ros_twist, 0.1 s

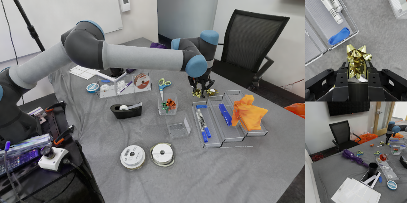R 828 -306 68, -2 1 -100, -41 91 2, 26. Camera 273 -731 613, 39 63 -67, 82 -57 -6

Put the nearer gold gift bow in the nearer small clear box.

twist: {linear: {x: 0.001, y: 0.000, z: -0.005}, angular: {x: 0.00, y: 0.00, z: 0.00}}
gripper: {position: 0.000}
